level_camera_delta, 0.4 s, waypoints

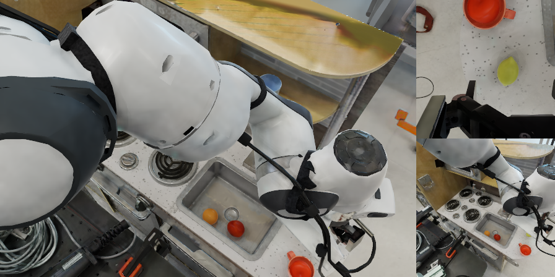R 243 734 249, 12 99 5, -62 4 78, 88. Camera 849, 0 84 54, 100 0 0

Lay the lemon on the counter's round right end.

R500502501501500500500
